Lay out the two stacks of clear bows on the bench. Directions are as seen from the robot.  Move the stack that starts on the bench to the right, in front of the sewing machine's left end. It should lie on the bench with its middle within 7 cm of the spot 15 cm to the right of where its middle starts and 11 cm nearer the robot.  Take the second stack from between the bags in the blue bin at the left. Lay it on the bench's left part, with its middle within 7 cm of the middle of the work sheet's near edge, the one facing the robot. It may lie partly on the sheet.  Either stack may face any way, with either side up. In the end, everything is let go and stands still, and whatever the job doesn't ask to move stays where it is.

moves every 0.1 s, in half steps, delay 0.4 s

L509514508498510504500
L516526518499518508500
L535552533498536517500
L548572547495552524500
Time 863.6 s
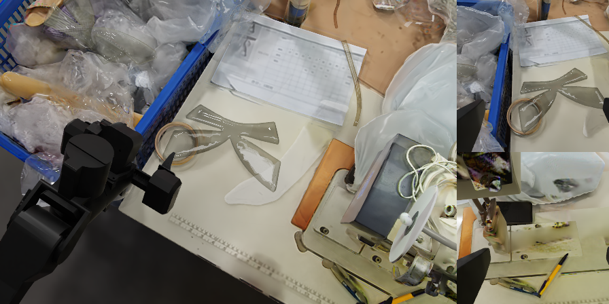C574 R564712249544564563583499444087 L467714316540561568586500449086

L558588557492562529500
L560590560492564529500
L559592555492564529500
L555594553493564528500
L548596547494562529494
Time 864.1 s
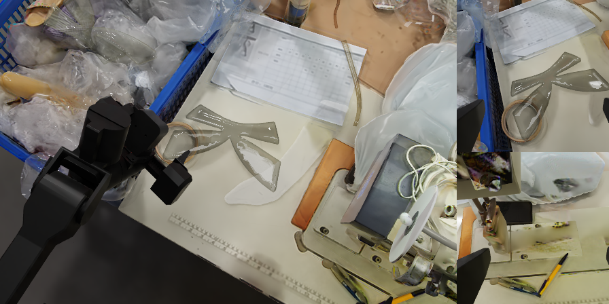C574 R564712249544564563583499444087 L475726323549569552568507427086

L543594543494562529494
L537592539493558528493
L535588536494556525500
L525564526496542518495
L516544518497528512500
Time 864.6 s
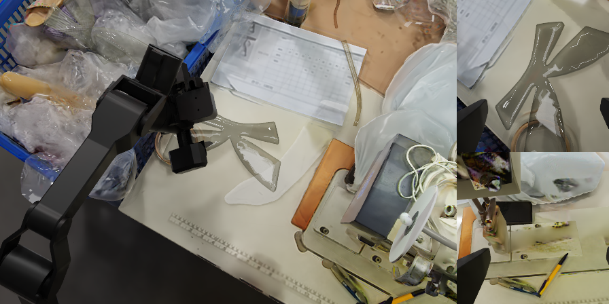C574 R564712249544564563583499444087 L488751336550585518516511402080

L507518510499512506500
L501504504
hold
hold
hold
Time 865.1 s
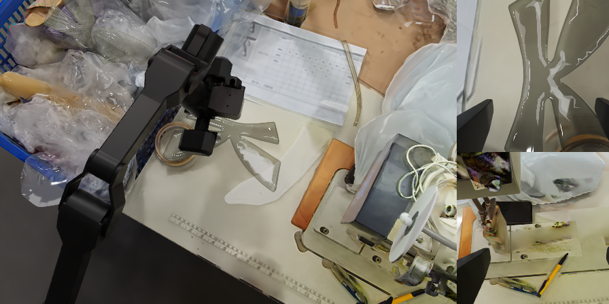C574 R564712249544564563583499444087 L494769341538592497478505403074

hold
L503508498500500503500
L506520495496502505500
L514536492494504509500
L517548490492504513500
L517550490494502509500
L515544494496502505500
L510534497
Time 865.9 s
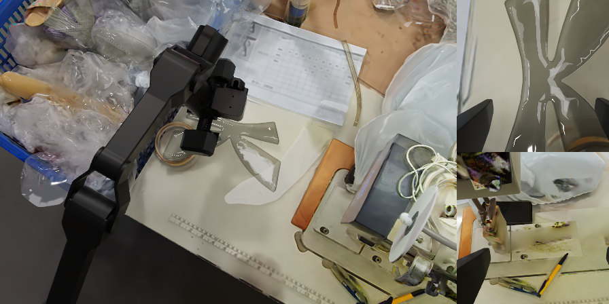C574 R564712249544564563583499444087 L495771341536593495477504403074

L509526498
L504516499
L502510499
L500506500500500500460
L500502500500500500460
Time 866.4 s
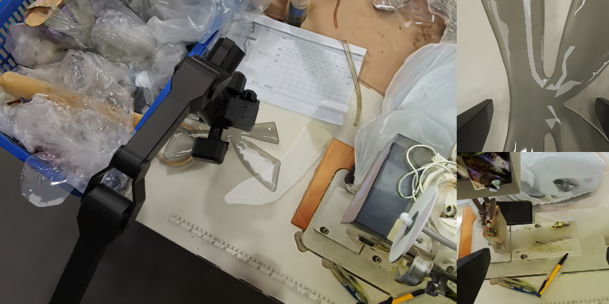C574 R564712249544564563583499444087 L498782339530595491474499403074

L499502498498500501460
L499502498500500500460
L500500500500500500460
L499502498498500501460
hold
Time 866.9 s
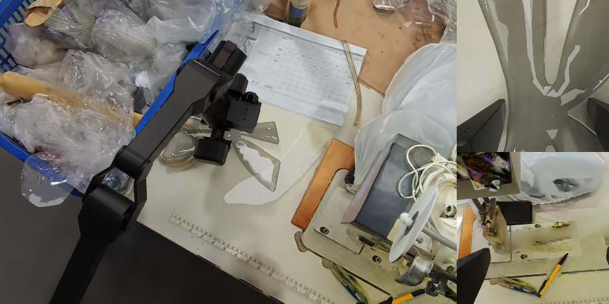C574 R564712249544564563583499444087 L499783339530595491474499403056

hold
hold
hold
L499490498
L498478497
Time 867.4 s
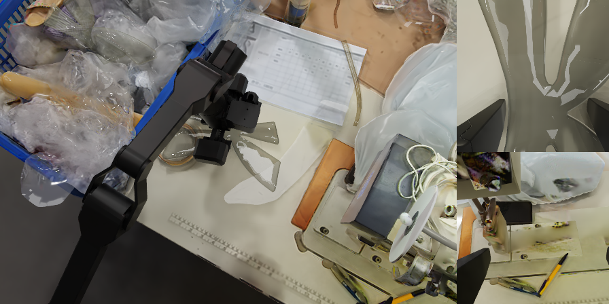C574 R564712249544564563583499444087 L499783339530595491474499403056

L497458480
L497442462
L501446434502504499490
L503460410
L508480394502506499490
L513490388502506499490
L512502393
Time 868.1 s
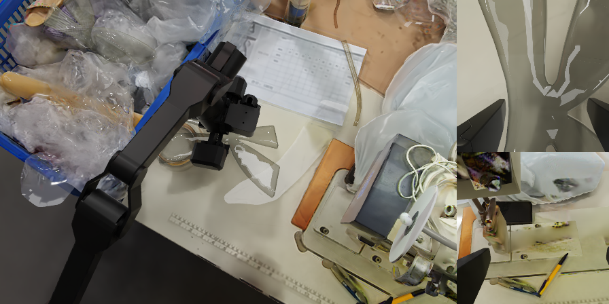C574 R564712249544564563583499444087 L498776333529595490474498404056

L512512400502504499490
L511528424
L511540444
L507542470
L506538485
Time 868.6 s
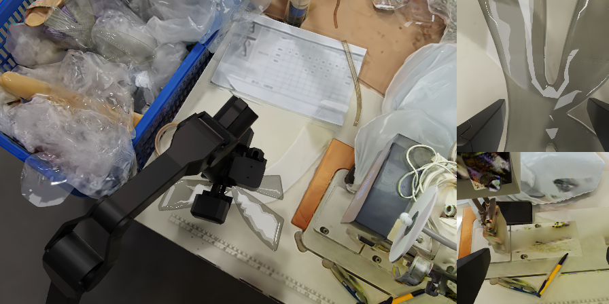C574 R564712249544564563583499444087 L500773307529595490469499405056

L504522499
L501514502
L501502502500502500516
L501498502500502500516
L503498500500500497516
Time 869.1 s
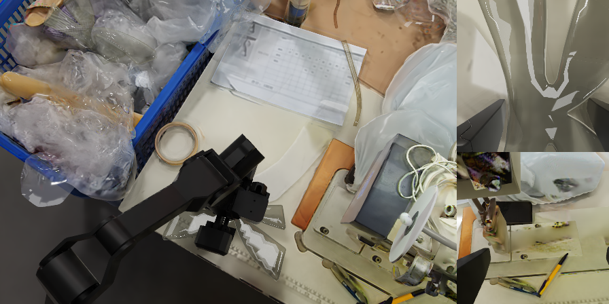C574 R564712249544564563583499444087 L502781296529595490468500405056

hold
hold
hold
hold
hold
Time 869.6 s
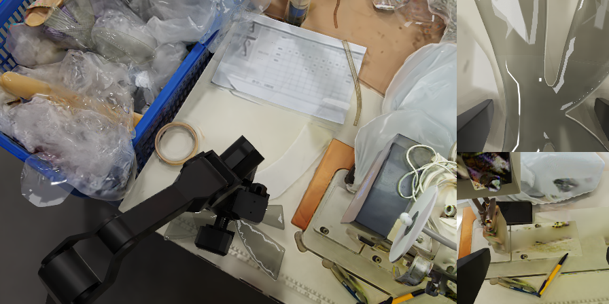C574 R564712249544564563583499444087 L502783296529595490468500405073

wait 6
L497490502
L492478503
L481456512501492502500
L471440522501482502500
L453430543505458504500
L437428560508438504500
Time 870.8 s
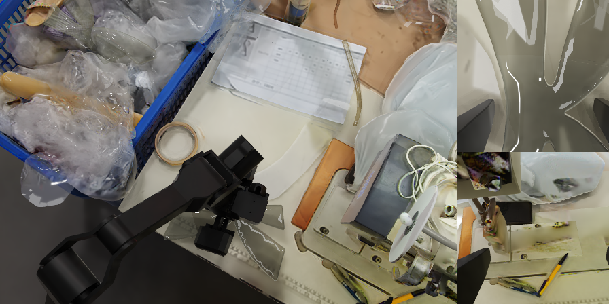C574 R564712249544564563583499444087 L501782297529595490468500405072

L429432571508424504500
L426438578508418501500
L429446579507418500493
L430452580508418497493
L430454580506418495493
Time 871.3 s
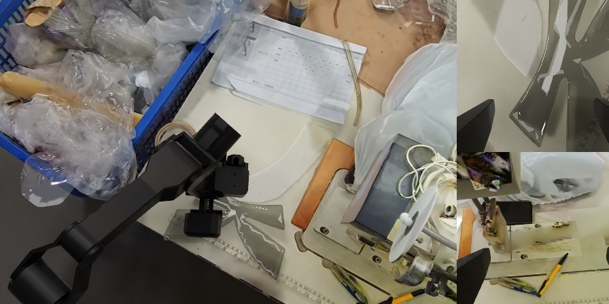C574 R564712249544564563583499444087 L491766307528596503500504400072

L430454580506416495500
L431460582508416494493
L431468582510416493500
L434482585510418493500
L436490588511418492500
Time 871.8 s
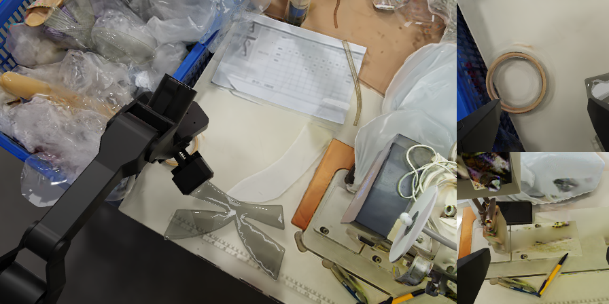C574 R564712249544564563583499444087 L473753327518595527566509425059

L436500591512418493500
L436500591514420492500
L439506586514426492500
L445512579512434493500
L453522568510448497500
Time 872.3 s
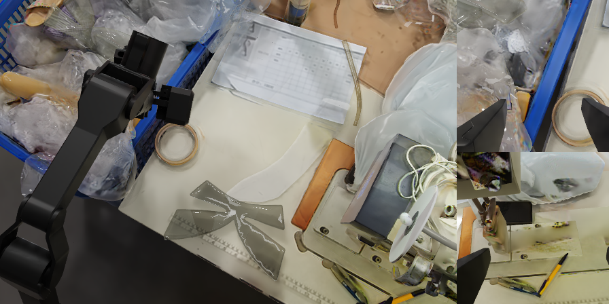C574 R564712249544564563583499444087 L456748349497591541599509489054

L462528559510458497500
L473522540509472498500
L482516526504482499500
L491508514503492500500
L498504504
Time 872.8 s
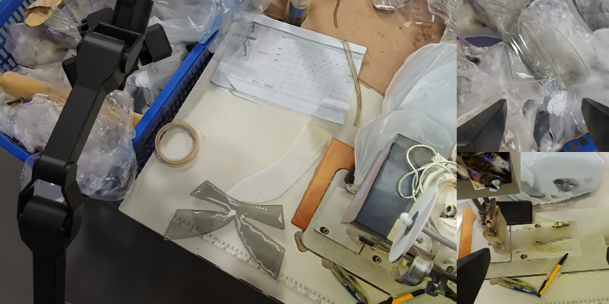C574 R564712249544564563583499444087 L442751369476587543589503545054

hold
hold
hold
hold
hold
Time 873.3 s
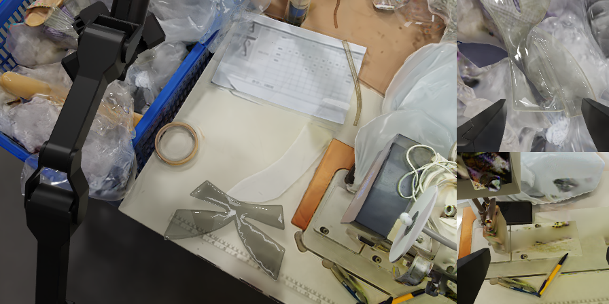C574 R564712249544564563583499444087 L438754374471585543584501555054

hold
L498510504498498501500
L492518506
L486532511497494502500
L479544516498490504500
L482544519498492504500
L486540518
L488534514
L489534508
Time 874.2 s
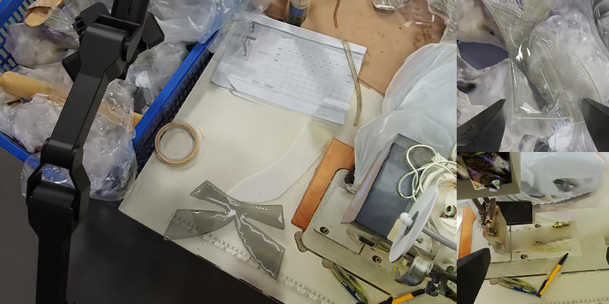C574 R564712249544564563583499444087 L436759375469586541582503557054

L494526505
L494520502
L497518500496500501460
L496518498496500501460
L499516498497500500460
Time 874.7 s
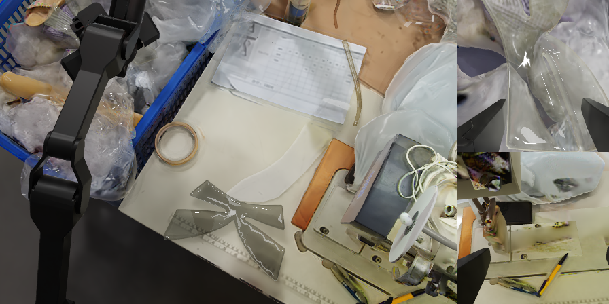C574 R564712249544564563583499444087 L433764379466584542580503559054

L499516498497500500461
L500514497496500498462
L499514496496500501462
L500514497
L500514497
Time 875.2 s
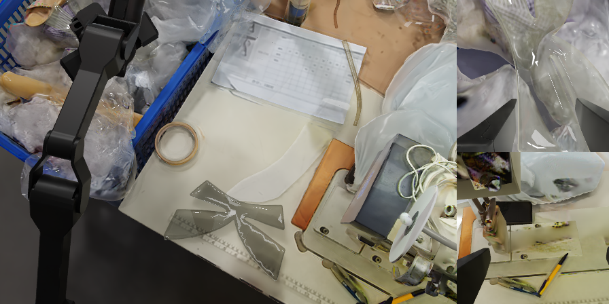C574 R564712249544564563583499444087 L433765379466584542580503560039

L499512498
L500514497
L500512497
L500514497
L500512497
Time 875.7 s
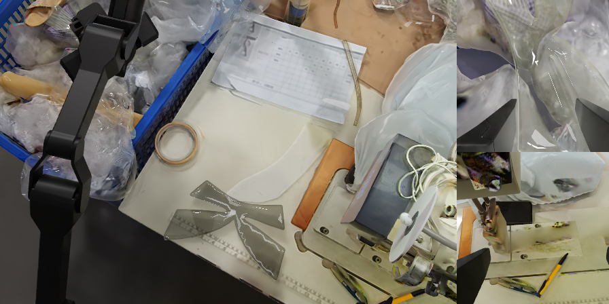C574 R564712249544564563583499444087 L433765379466584542580503560039

L500514497
L500512497
L502512499
L503514498
L500512497
L500512497
L500506497500500497490
L503496498504500495490
L512470493515502486490
L517450490524502479490
L532430483534502472490
L545420476538502471490
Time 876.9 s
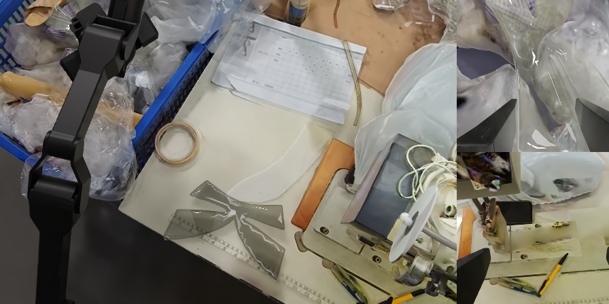C574 R564712249544564563583499444087 L433765379466584542580503560039

L565436456531508474490
L578452441523516480490
L593474427513522488490
L602486423510526493490
L611500424506528495490
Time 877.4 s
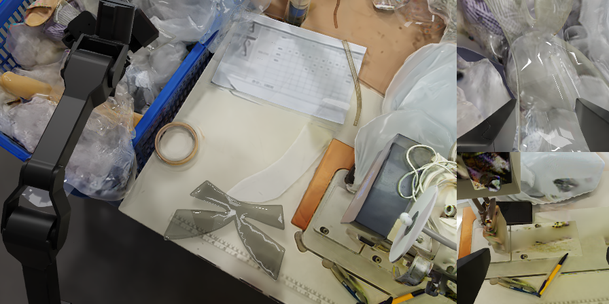C574 R564712249544564563583499444087 L441751375483577561579473556039

L613506427504528495490
L615510430502528496490
L617512429502530499490
L612526443502526499490
L606538458502522499490
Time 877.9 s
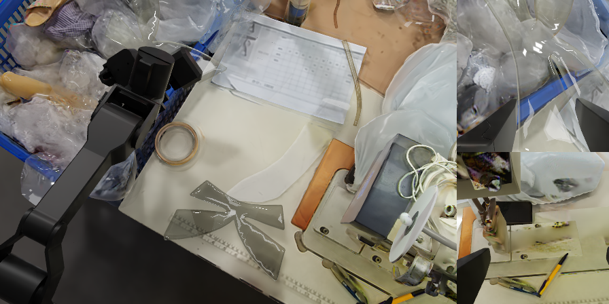C574 R564712249544564563583499444087 L466746357504571570585461535039

L600554477502518499490
L596566485500516500490
L582570493500512500490
L566568498502510499490
L541564501
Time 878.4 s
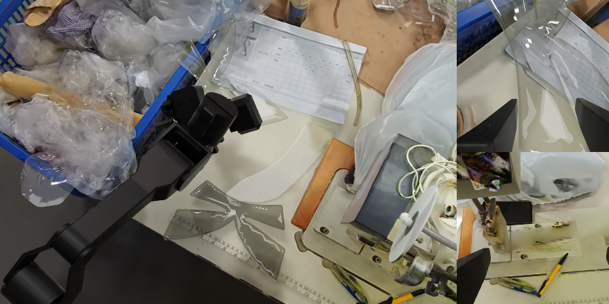C574 R564712249544564563583499444087 L495753343521570568590459515039

L525562504
L512552503
L507542502
L504526502
L501516502
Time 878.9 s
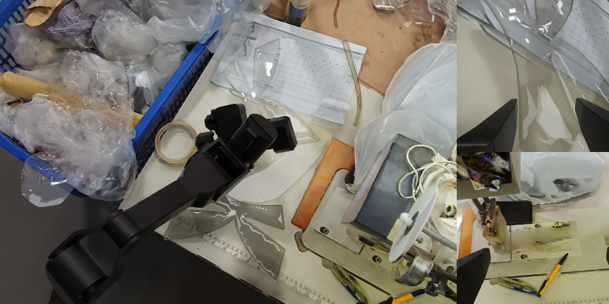C574 R564712249544564563583499444087 L511770341527570566591459507039

L500508500
hold
hold
hold
hold
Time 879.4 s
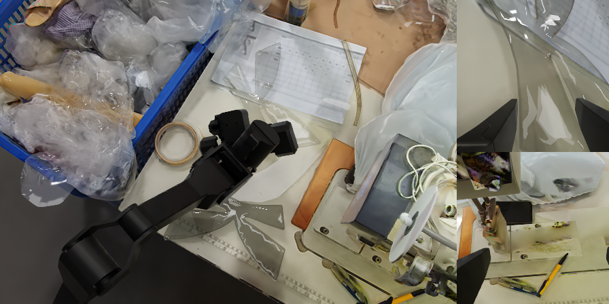C574 R564712249544564563583499444087 L512777342527570566591458507039

hold
hold
hold
L500500500500500500520
L500502500498500501520
L499502498498500501519
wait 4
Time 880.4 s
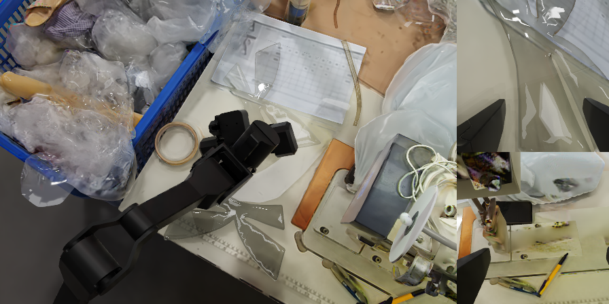C574 R564712249544564563583499444087 L512778342527570566591459507056

hold
L498490494
L494484489
L490468477500502500500
L484458469501504502500
L478440464504516509508
L472434463505528516508
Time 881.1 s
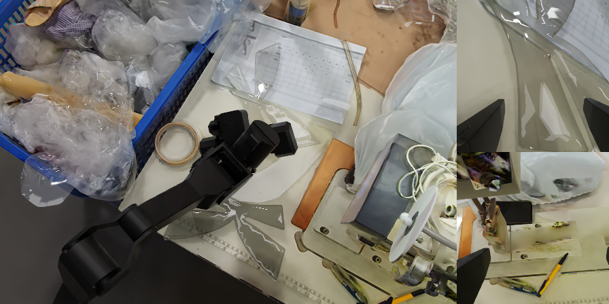C574 R564712249544564563583499444087 L512777341527570566591459507057

L469422463507542522513
L467420463508548527508
L467422463508550527515
L469422466508548527509
L478442474507536520508
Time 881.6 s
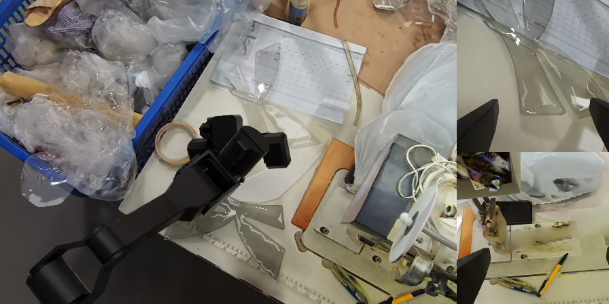C574 R564712249544564563583499444087 L508765334530570565593464497066

L485460484504524512500
L491486492502510506500
L496494498
hold
hold
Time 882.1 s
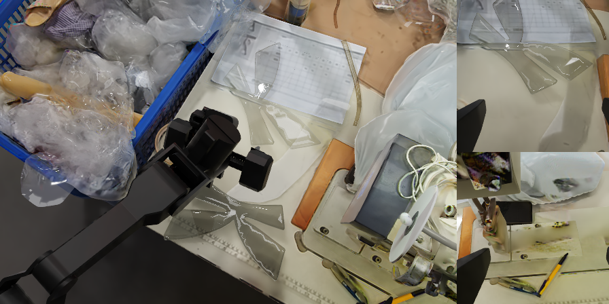C574 R564712249544564563583499444087 L501745326539574554589485456085

hold
hold
hold
hold
hold
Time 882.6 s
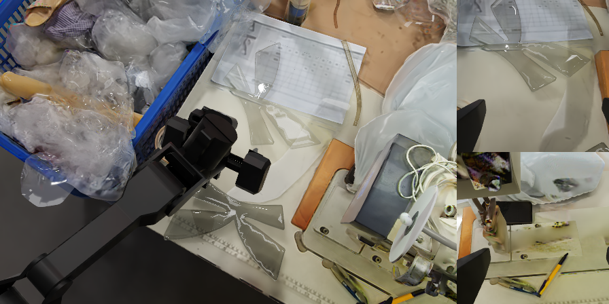C574 R564712249544564563583499444087 L500743325540574554588486454085

hold
hold
hold
hold
hold
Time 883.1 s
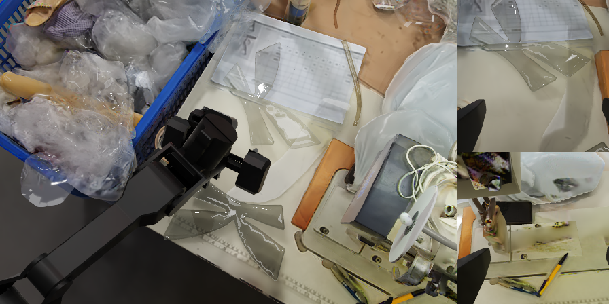C574 R564712249544564563583499444087 L500744325540574554588486454085

hold
hold
hold
hold
hold
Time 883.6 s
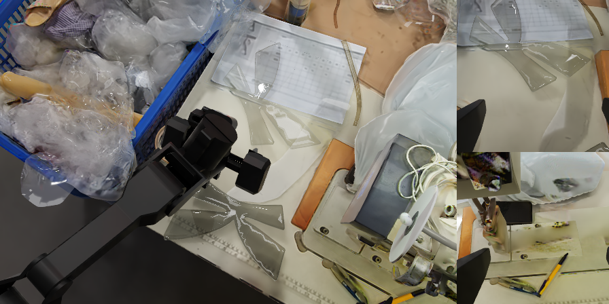C574 R564712249544564563583499444087 L500744325540574554588486454085

done
